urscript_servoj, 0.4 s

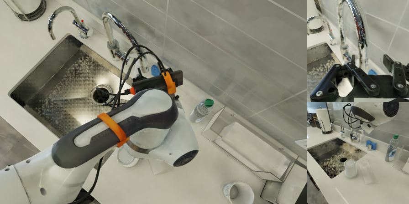R joints -12 19 -11 -102 79 114 67, 721 -73 272, 56 71 -42, 78 -62 0, 65. Camera 476 -257 940, 22 15 -96, 56 -83 0
servoj([-0.2045, 0.3379, -0.1963, -1.7813, 1.3708, 1.9933, 1.1686])
rq_move(67)

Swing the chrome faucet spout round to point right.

servoj([-0.2377, 0.2664, -0.2353, -1.8017, 1.3113, 1.9191, 1.2037])
rq_move(0)
